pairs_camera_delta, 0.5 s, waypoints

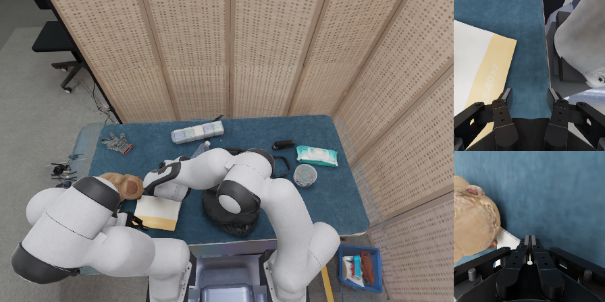R -345 200 1187, -56 46 69, 82 18 54, 1. L -374 383 1072, 57 48 67, 4 80 -60, 49. Camera 1160, 0 -51 -86

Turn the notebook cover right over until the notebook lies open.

R: position x=-5 y=+9 z=+9 rotation rx=+0.0 ry=-0.3 rz=-0.5 grip=-1 | L: position x=-1 y=+2 z=+11 rotation rx=-0.7 ry=+0.0 rz=-0.3 grip=+1
